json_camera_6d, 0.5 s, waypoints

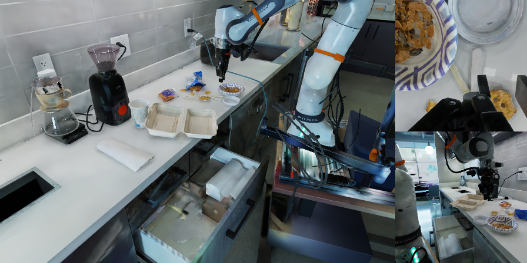R 127 -276 1305, 1 80 60, -40 56 -73, 26. Camera 630, 0 -83 -56
{"arm": {"position": [0.127, -0.276, 1.305], "rotation": [0.915, 0.234, -0.328, -0.402, 0.555, -0.728], "gripper": 0.026}}

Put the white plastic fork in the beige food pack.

{"arm": {"position": [0.114, -0.252, 1.357], "rotation": [0.895, 0.250, -0.369, -0.446, 0.497, -0.745], "gripper": 0.026}}
